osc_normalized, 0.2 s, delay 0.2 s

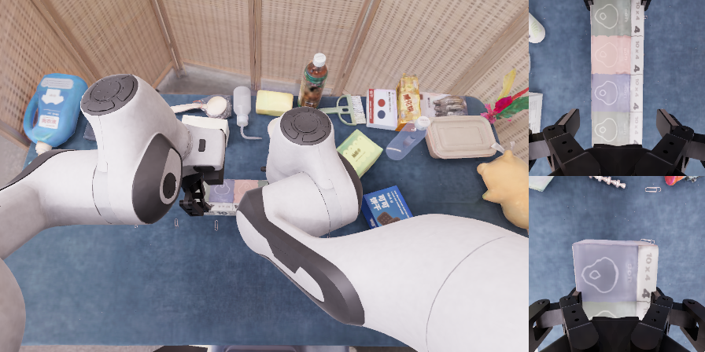R 479 -7 131, -1 3 -100, -100 -8 1, 63. L 463 151 200, 1 -19 -98, -100 -9 1, 85. Camera 261 20 819, 36 2 -93, 11 -99 2

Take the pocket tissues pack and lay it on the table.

[-0.004, -0.002, -0.001, -0.002, -0.008, 0.001, -0.25, 0.000, 0.000, 0.000, 0.000, 0.000, 0.000, -1.00]
